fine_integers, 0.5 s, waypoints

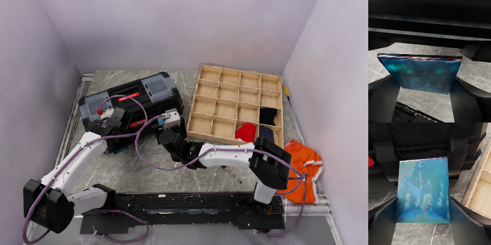R 283 63 153, 92 27 -29, 29 -96 2, 65. L 215 264 122, 41 25 -88, 47 -88 -3, 64. Camera -178 11 956, 52 -2 -86, -1 -100 1
28253,6263,15336,-23741,-3754,-17685,6534,21540,26424,12189,-28201,-6969,-7064,6401

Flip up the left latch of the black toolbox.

27880,6466,14521,-24279,-3887,-16941,4520,20081,26016,14735,-28844,-7658,-4523,4566
